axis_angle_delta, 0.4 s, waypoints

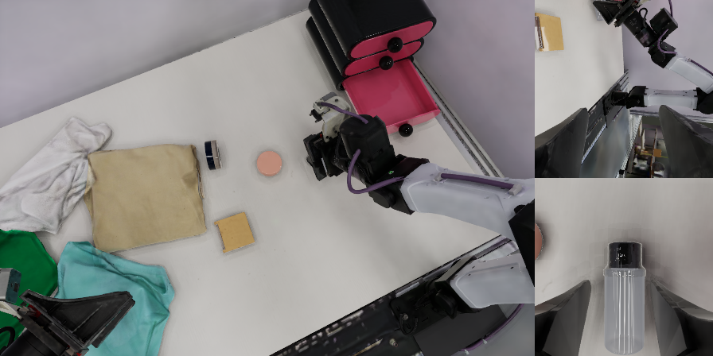R 370 -235 29, 76 11 -64, 14 -99 -1, 57. L 236 193 213, 46 -85 -25, -2 -29 96, 63. Camera 145 7 751, 29 -14 -95, -44 -90 0

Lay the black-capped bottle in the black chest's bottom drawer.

right position: -0.7 -0.2 -0.6; rotation: -0.30 0.90 0.30 1.7; gripper: 5.8
left position: 0.0 0.0 0.0; gripper: 6.4
